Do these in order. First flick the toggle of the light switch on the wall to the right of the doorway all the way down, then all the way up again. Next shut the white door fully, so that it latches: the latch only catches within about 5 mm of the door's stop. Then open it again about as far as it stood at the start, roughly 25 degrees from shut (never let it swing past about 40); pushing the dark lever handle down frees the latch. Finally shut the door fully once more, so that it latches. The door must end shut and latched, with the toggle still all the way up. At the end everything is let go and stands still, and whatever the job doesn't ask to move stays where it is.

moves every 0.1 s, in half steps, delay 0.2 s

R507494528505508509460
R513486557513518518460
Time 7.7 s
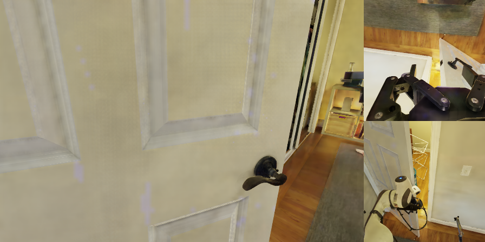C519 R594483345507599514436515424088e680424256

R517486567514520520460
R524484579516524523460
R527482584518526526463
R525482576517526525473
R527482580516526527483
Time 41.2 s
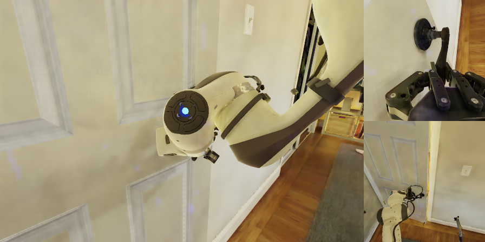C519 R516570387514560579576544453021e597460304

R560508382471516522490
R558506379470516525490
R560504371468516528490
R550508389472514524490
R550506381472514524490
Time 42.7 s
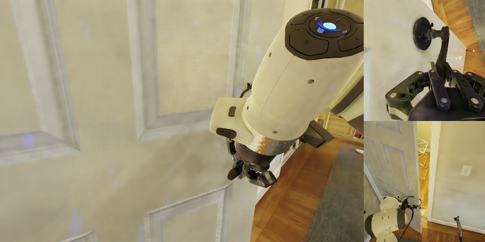C519 R535565349502580559542553427021e620433293

R522494401481510523490
R518494410482508520490
R511496426486506515490
R505496450488502512490
R498498469491500508490
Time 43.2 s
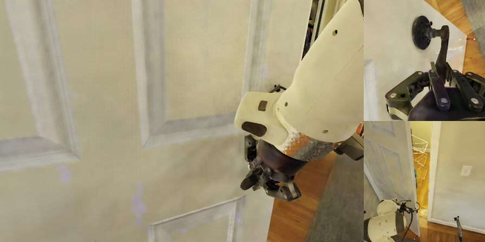C519 R539563336495584554531553421021e626429289

R494498482491498505490
R492498491491496505490
R491498496491496505490
R488498500493494504490
R488498500493494504490
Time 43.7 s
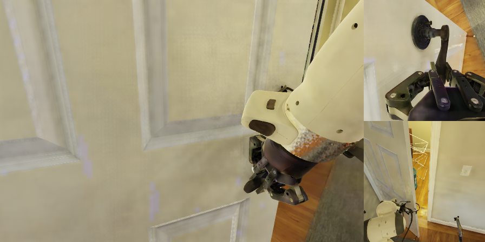C519 R540563335494585553530552420021e627428289

R489498497495494503490
R490498494494496501490
R490498492494496501490
R492498491494496501490
R492498491494496501490
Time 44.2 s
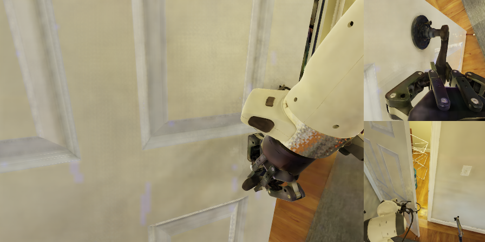C519 R539563337493585552530552420021e628428289

R492498491494496501490
R492500491496496500490
R493500488
R495500487
R495500487
R495498487
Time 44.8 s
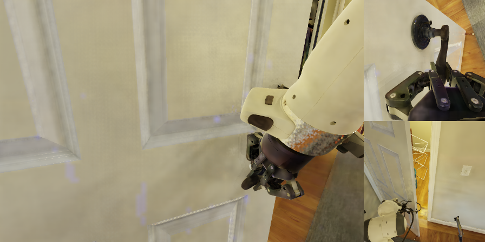C519 R539563337492586551531551420021e628428290

R495498487
R493498488
R483498515498494501490
R473498544498490501490
R463498571498484501490
R465498565500488500490
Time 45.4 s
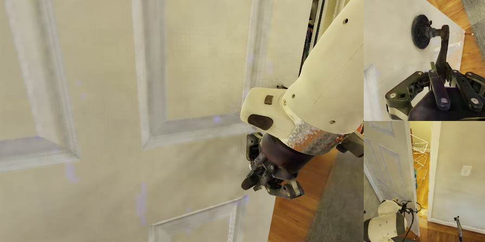C519 R539563338491586550532550420021e627429291

R457500577501486502490
R455500580503486501490
R450502588503484501490
R458502567503488501490
R455502569504488500490
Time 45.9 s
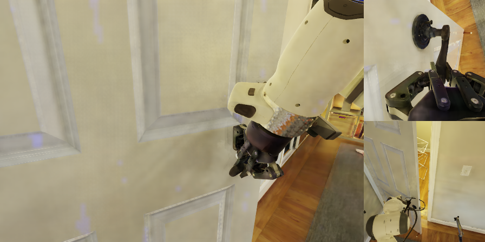C519 R534563351486587548539549422021e625431296

R451502571504488500490
R447502578502486499490
R455502562502490499490
R450502565502488499490
R447502567502488499490
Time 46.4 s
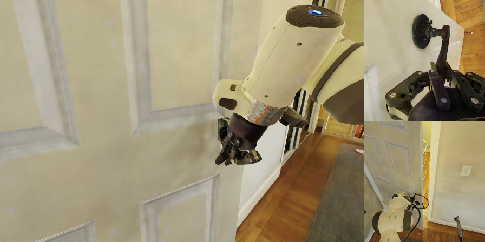C519 R528563363483586547545550426021e622435302

R442502574502486499490
R452502556502490499490
R449502559502488499490
R444502562502488499490
R438504567502486499490
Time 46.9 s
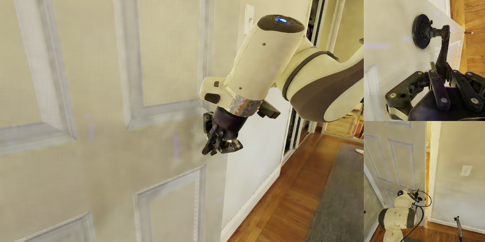C519 R520563376479586546551550430021e619441309

R449504551500490500490
R444504554500488500490
R439504557499488498490
R436504561501486497490
R445506549501488497490
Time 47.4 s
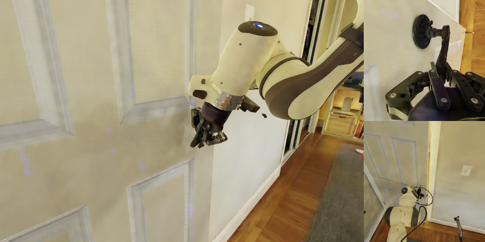C519 R512562387474586544556551434021e616447316

R448506542501490495490
R455508534501492495490
R460508526499494494490
R466508520499496494490
R471508515499496494490
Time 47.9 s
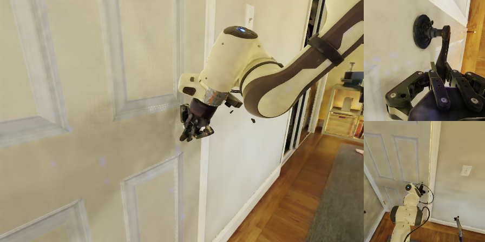C519 R504562397469585543560552440021e614455323

R475508508499498494490
R478508506499498494490
R480508502499500494490
R480508502499500494490
R478508506499498494490
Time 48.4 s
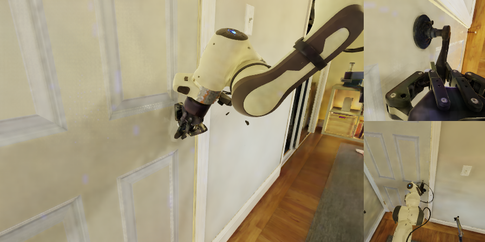C519 R500562402468585542562552442021e613460326

R478508506
R478506506
R478506506
R479506508
R479504508
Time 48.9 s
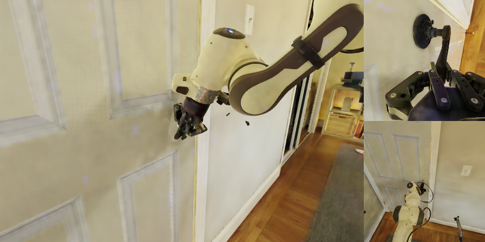C519 R500562402469586541564551442021e613461326

R479504508
R479504508
R479504508
R479504508
R479504508
R479504508
R479504508
R479504508
R484504500500504500523
R491504493500504500523
R500478481500504500523
R519460465500506496514
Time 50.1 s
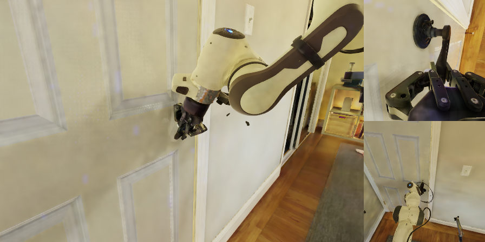C519 R499562402468585541564551443030e613460326

R541426448499506494526
R561394431498508492522
R578370416497508490540
R581404429497508488531
R596410426498508485521
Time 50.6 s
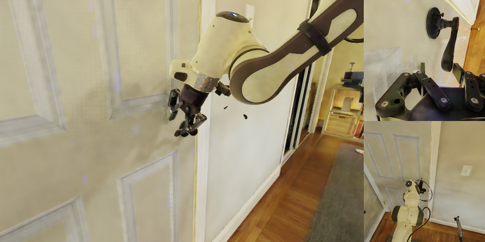C519 R496550398464584541562554444062e615455324

R588458445497508483511
R578488458497506483500
R567512472497506483500
R557524478495506484500
R550526482496506486500
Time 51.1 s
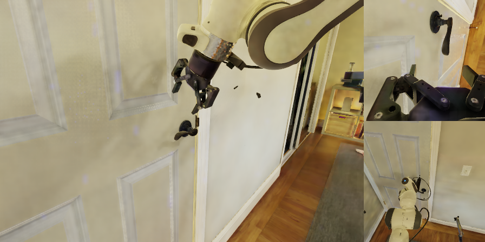C519 R501533390464583542561555443088e623442316

R546520484496506486500
R538512486498504489500
R527502491500504493500
R518498494
R508498498
